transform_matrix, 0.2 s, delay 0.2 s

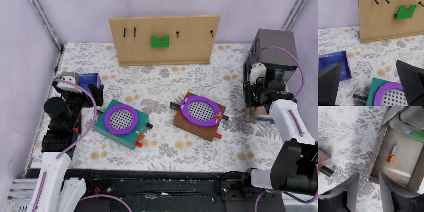R 339 -342 136, 65 6 -75, 21 -97 11, 32. L 306 276 285, 98 -17 -5, -17 -98 6, 88. Camera -173 12 972, 50 2 -87, 1 -100 -2
right matrix: 0.726 0.213 0.654 0.339 0.232 -0.971 0.057 -0.342 0.647 0.110 -0.755 0.136; gripper: 0.032
left matrix: 0.060 -0.168 0.984 0.306 0.054 -0.984 -0.171 0.276 0.997 0.064 -0.050 0.285; gripper: 0.088

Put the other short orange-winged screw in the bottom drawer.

right matrix: 0.636 0.718 0.283 0.298 0.725 -0.682 0.100 -0.275 0.265 0.142 -0.954 0.162
left matrix: 0.059 -0.167 0.984 0.306 0.054 -0.984 -0.171 0.276 0.997 0.064 -0.049 0.285
